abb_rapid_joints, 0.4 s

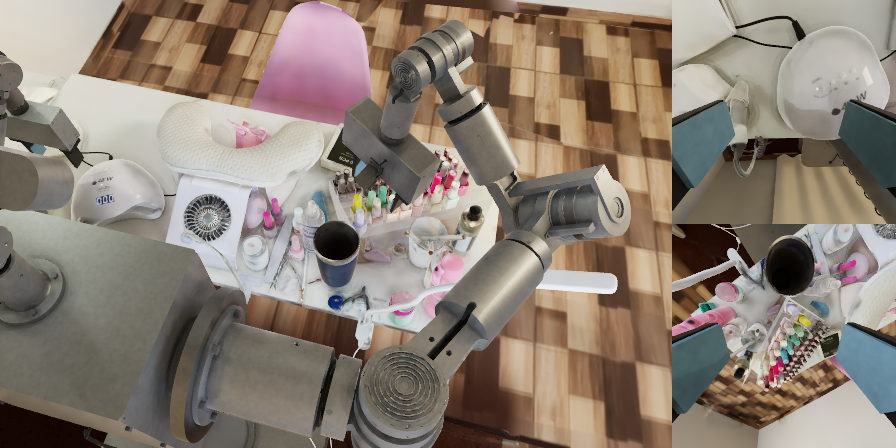R joints -9 61 42 -92 80 121 -92, 387 -287 319, 8 9 -99, 52 84 12, 82. L joints -123 -91 104 -110 -10 139 -20, 399 404 164, 4 -1 -100, -1 -100 1, 82. Camera -119 -345 1049, 49 13 -86, 25 -97 0
T_ROB_R: MoveAbsJ [-9.2,61.1,42.4,-92.3,80.3,121.0,-91.5], vmax, fine, tool0;
T_ROB_R: g_MoveTo 82.0;
T_ROB_L: MoveAbsJ [-122.8,-91.4,104.3,-109.6,-9.9,139.2,-20.0], vmax, fine, tool0;
T_ROB_L: g_MoveTo 82.0;

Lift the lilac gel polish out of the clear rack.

T_ROB_R: MoveAbsJ [-9.9,70.8,26.6,-77.6,75.2,109.7,-98.6], vmax, fine, tool0;
